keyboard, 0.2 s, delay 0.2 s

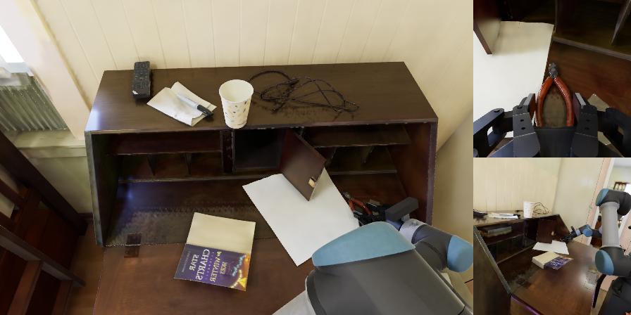R 403 863 429, -37 61 70, 88 0 47, 46. Camera 877, 0 80 59, 100 0 0

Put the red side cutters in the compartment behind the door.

> a28 r26 s17 e2 x40
